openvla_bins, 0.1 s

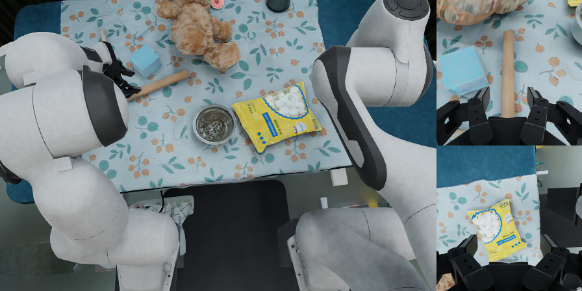R 286 -127 886, 0 27 96, -1 96 -27, 85. L -261 -195 1144, 53 3 85, 40 87 -28, 52. Camera 1126, -1 -29 -96

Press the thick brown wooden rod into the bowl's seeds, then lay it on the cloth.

128 128 128 128 128 128 255 130 130 137 128 128 128 157
